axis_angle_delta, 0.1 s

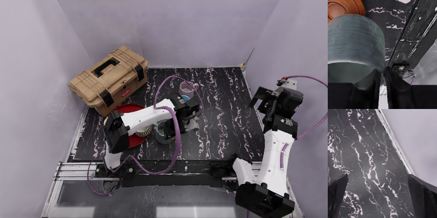R 256 -435 252, 79 -39 -47, -45 -89 0, 91. L 138 22 138, -16 2 -99, -96 -22 16, 6. Camera -125 23 852, 51 2 -86, 0 -100 -3

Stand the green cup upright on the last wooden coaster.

right position: -0.1 0.0 0.2; rotation: -0.25 0.17 -0.95 0.4
left position: 2.6 -1.4 -0.3; rotation: -0.52 -0.65 -0.55 5.4; gripper: 0.0
